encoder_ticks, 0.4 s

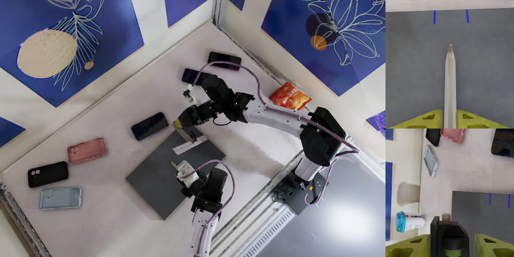R joints 12 103 69 -6 -47 43, 428 -88 170, 36 83 -43, 7 -49 -87, 26. L joints -60 109 59 -8 -46 -49, 309 11 57, 80 5 -60, 5 -100 0, 7. Camera 195 58 999, 22 -20 -96, -66 -75 0
2185,3224,2837,1983,1512,2542,26,1363,3291,2716,1956,1524,1495,7

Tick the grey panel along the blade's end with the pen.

2203,3250,2663,2581,1425,2927,0,1367,3348,2675,2075,1494,1496,0
